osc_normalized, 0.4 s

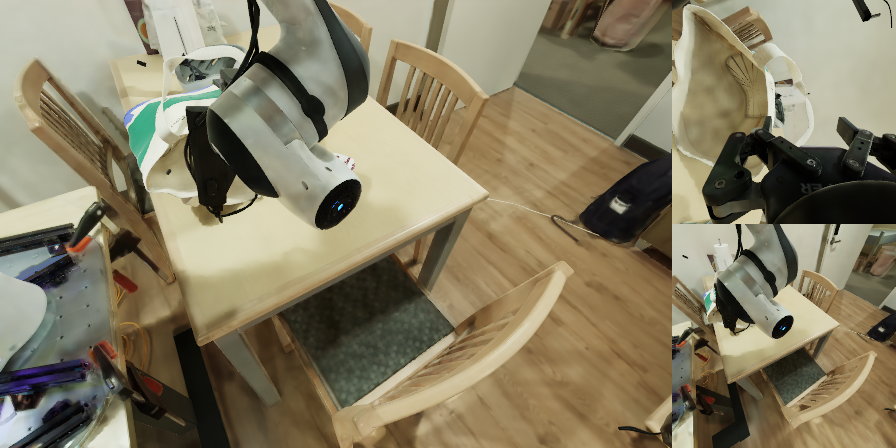R 433 125 283, -13 98 -14, 21 16 96, 88. Camera 354 -421 595, 31 55 -77, 87 -49 0

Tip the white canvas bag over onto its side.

[0.000, 0.003, 0.002, 0.000, 0.000, 0.000, -0.99]
